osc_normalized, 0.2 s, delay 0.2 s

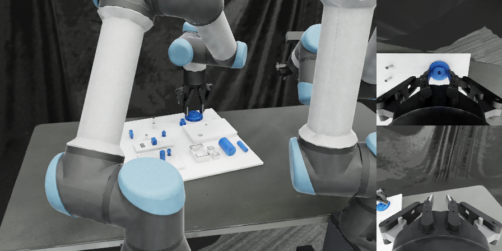R 520 -266 190, 75 -18 -64, -22 -97 1, 34. L 639 25 39, 0 0 -100, 14 -99 0, 46. Camera -603 313 661, 86 -19 -47, -21 -98 0

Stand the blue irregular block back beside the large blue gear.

[0.000, 0.000, 0.000, 0.000, 0.000, 0.000, 0.20, -0.001, 0.001, 0.053, 0.002, 0.004, 0.000, 0.40]
